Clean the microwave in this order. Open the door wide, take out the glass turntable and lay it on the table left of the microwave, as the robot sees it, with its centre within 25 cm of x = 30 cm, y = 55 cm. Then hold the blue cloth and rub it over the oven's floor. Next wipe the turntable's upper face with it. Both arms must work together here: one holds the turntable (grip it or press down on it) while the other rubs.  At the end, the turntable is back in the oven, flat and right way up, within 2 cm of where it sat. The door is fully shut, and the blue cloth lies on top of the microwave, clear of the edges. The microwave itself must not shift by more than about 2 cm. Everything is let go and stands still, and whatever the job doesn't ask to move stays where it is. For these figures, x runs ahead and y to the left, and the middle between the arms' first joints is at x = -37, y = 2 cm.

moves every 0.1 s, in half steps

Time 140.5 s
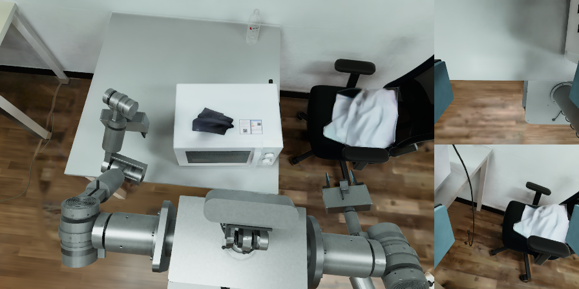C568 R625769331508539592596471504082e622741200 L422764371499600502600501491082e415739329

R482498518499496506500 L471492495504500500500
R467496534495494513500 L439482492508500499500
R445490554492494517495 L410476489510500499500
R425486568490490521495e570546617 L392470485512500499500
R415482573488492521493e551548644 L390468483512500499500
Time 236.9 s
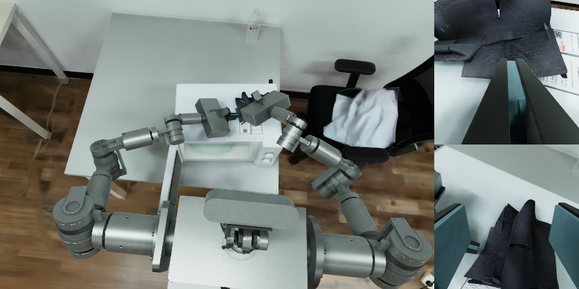C568 R535740396458564564584500554058e612724319 L526760388583548529534499406000e410724337

R514460503500500498508
R508476501 L500502500
R502492502
L498502500
hold
L500502500
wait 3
L500502500
R523500492500504502500 L485486495
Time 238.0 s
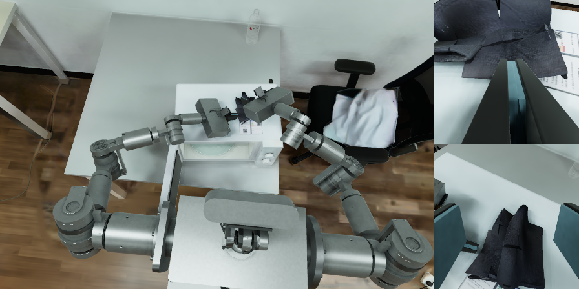C568 R538734396459564565584500554065e614721320 L526760388583548529534499406000e409723337

R546500481498508502500 L471468491
R568502475496512502507 L456462482499502508500
R581500470496514502507 L447460473497502514500
R591500467496516502507e535538468 L429472457495504527514
R597500464496518502505e533540465 L412488441492508537505
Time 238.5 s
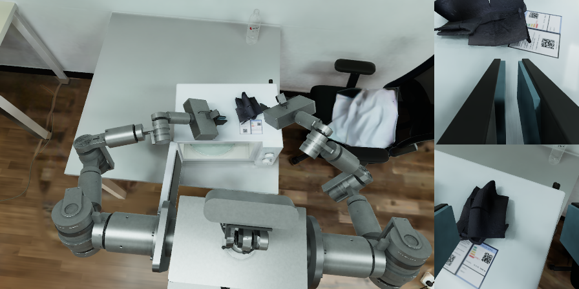C568 R556734390465565567590502544074e622727316 L513754381576560525532500405007e399717339

R587500465496516504505 L401492436492510541500
R577498470496514504500 L396500430491510545500
R566500475496512502500 L396500430491508545500
R552500481498510502500 L398502430492508543500
R527502489e503512488 L396504428488508543505
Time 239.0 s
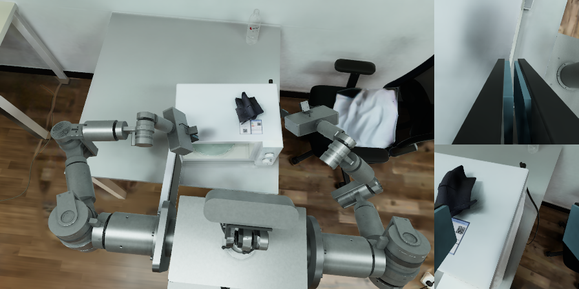C568 R576734382472566570595506532079e632732309 L482755359541590511521502402002e390699342

R506502497e491510495 L396506426484508542505
L398506426478508538500
L402508428474508537500
L413506433475506533500
L421506440477506529500
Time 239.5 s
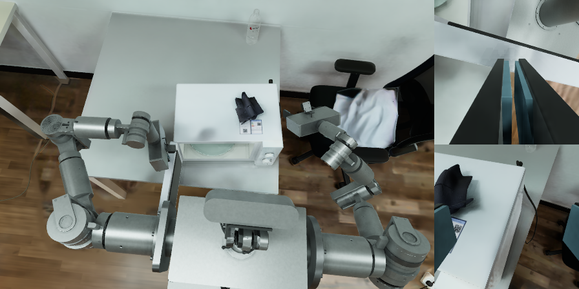C568 R577734382473566570595506531079e632733308 L455757339507599487516486402003e388691343

L443512458482504522500
L461516470487502515500
L484542482493502507500
L503566494
Re488506499 L521554492
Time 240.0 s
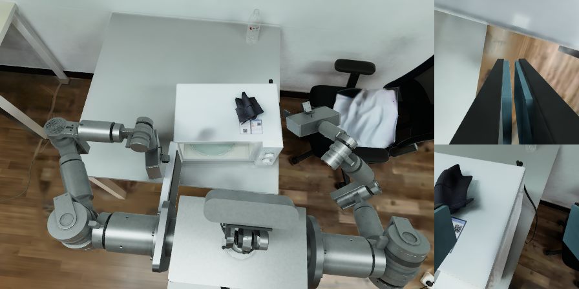C568 R577734382473566570595506531079e631733308 L449767332497598479516480403003e389695342

Re486508499 L533532489
L545514483504502500500e543530510
L550502477506504499500e549526511
L567500471506508497500
L577500468510510497500
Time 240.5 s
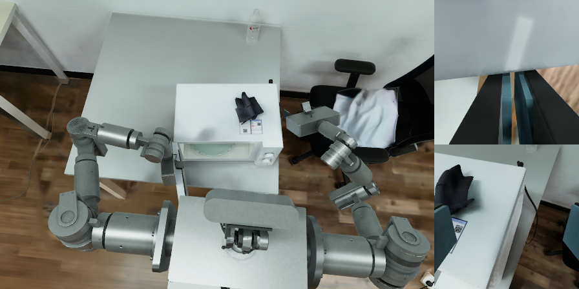C568 R577734382473566570595506532079e630734308 L463770328497599484513485402003e403700346

L580500478512510497500
L583500485510512497500
L586500497508512497500
L585500507510510497500
L584500518510510497500
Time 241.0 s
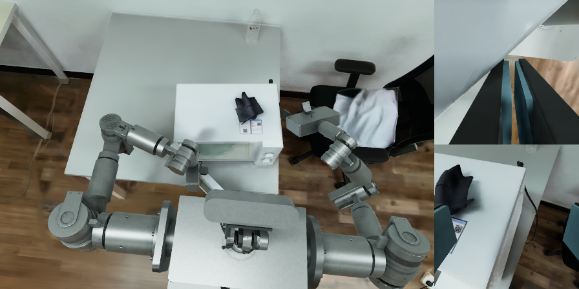C568 R577734382473566570595506532079e630734308 L486770327498600494503494400003e426700348

L579500526510508499500
Re490504499 L574498537510508499500
Re490506499 L571498543508510499500
L568500551508508499500
L562500558510506499500
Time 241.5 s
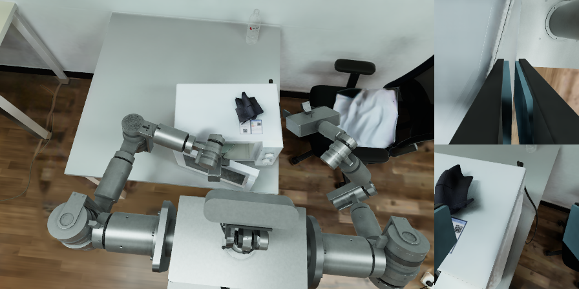C568 R577734382473566570595506532079e629735308 L505770339499600502495502400003e443696346

L545500548508506499500
L530500537504504500500
L516500518
L504498504
hold
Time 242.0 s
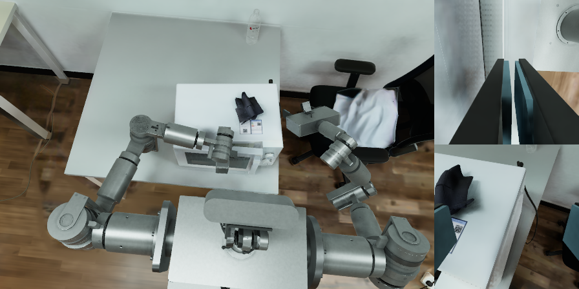C568 R577734382473566570595506532079e629735308 L511770346500600506493506400003e448695345

hold
L503500508
L506500516502502500500
L506500516
L506500516
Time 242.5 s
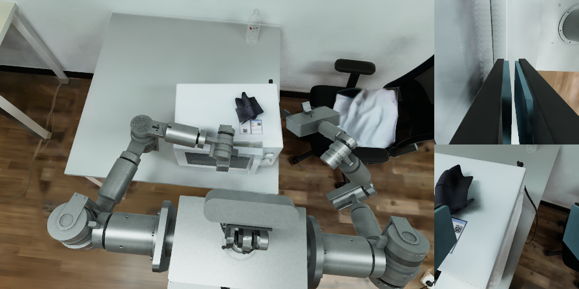C568 R577734382473566570595506532079e629735308 L512770348500600506492506401003e449694344

L505500514
L503500512
L503500510502502500500
L503500510
L505500510
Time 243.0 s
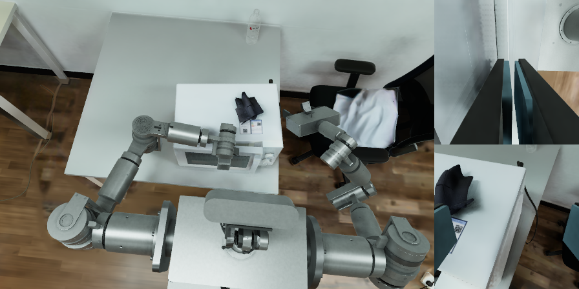C568 R577734382473566570595506532079e629735308 L512771349499600506491506401003e450694344

L505498512
L503498510e502486502
L503500510e502486502
L501500508
L503498506
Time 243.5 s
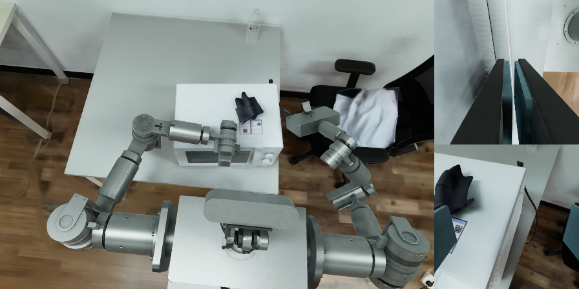C568 R577734382473566570595506532079e629735308 L513770353500600507491507401003e451692344

L503500506
L500500504
L500500504502502500500
L503500506
L503500506
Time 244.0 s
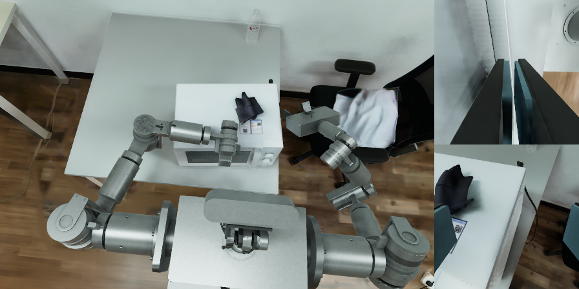C568 R577734382473566570595506532079e629735308 L514771353500600507490507401003e452692344

L503500506
L503498506
L503498506
L501500508
L500500500
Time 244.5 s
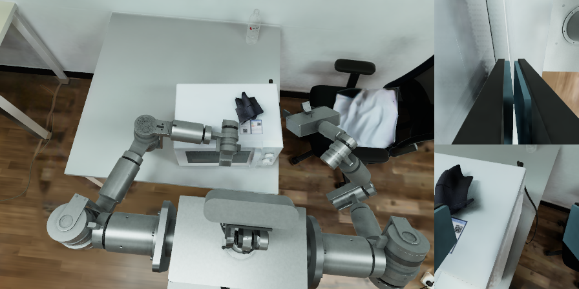C568 R577734382473566570595506532079e629735308 L514771353499600506490506401002e452692343

L500500500
hold
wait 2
L494488484
L489476467
L471458477
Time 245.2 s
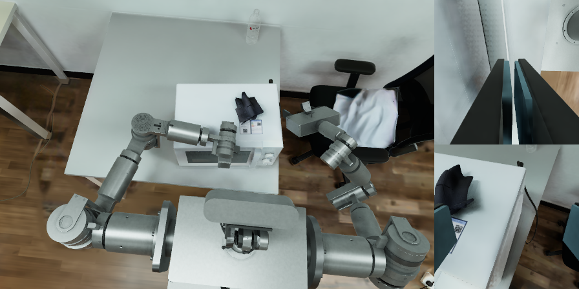C568 R577734382473566570595506532079e629735308 L512767350500600508490508401003e449690345

L455444489
L434430501498498500505
L418420506498496500505
L407432512498494498516
L401450514496492498516e399462512
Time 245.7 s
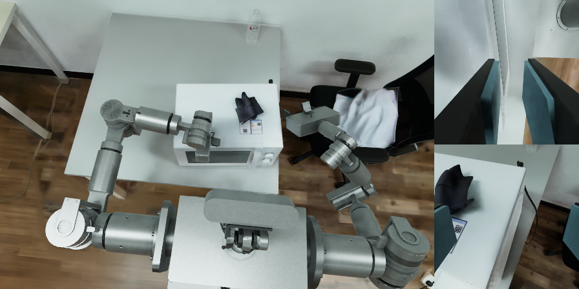C568 R577734382473566570595506532079e629735308 L491750350499600506493506400017e430681350

L403466512492490501523e404472506
L407476514494490501517
L413480511494490499522
L413482511492490499517
L413482513492490501523
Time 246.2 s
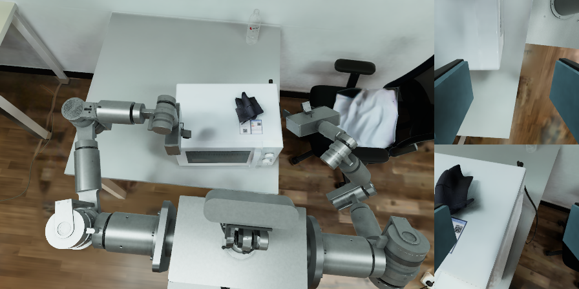C568 R577734382473566570595506532079e629735308 L467744353499600498502498400060e406678349

L415484511494490501517
L426486508494490499517
L440488506494492501511
L466492505
L494498503
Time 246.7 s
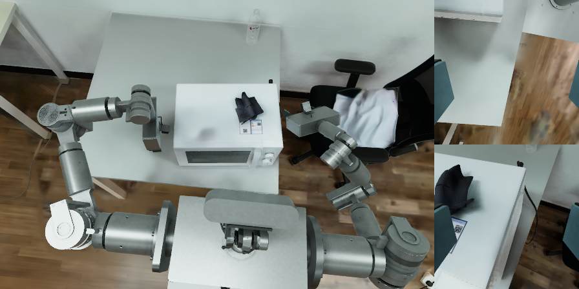C568 R577734382473566570595506532079e629735308 L451741354498600494508494401082e393678345

hold
hold
hold
hold
hold
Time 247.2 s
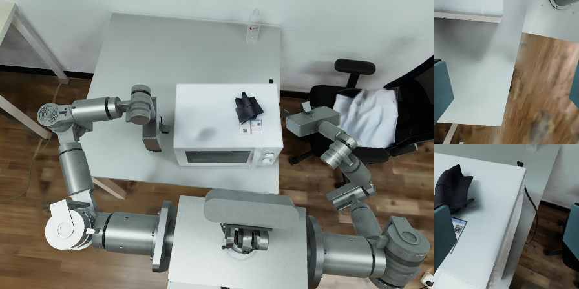C568 R577734382473566570595506532079e629735308 L451741354498600494508494401082e393678345

hold
hold
hold
hold
hold
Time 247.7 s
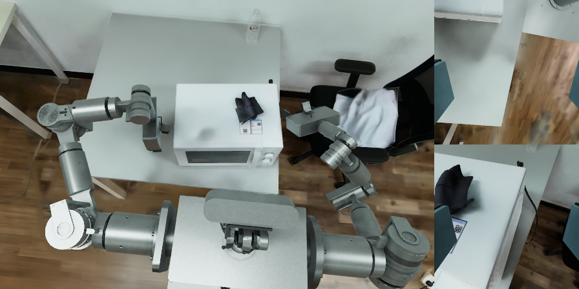C568 R577734382473566570595506532079e629735308 L451741354498600494508494401082e393678345

hold
hold
hold
hold
hold
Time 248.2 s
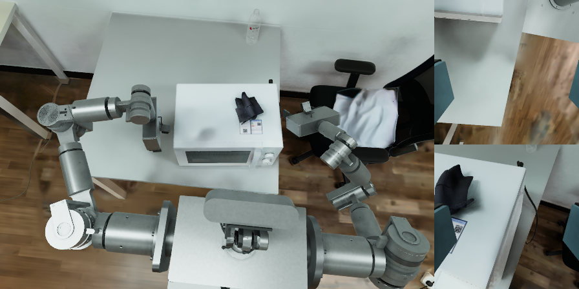C568 R577734382473566570595506532079e629735308 L451741354498600494508494401082e393678345

done
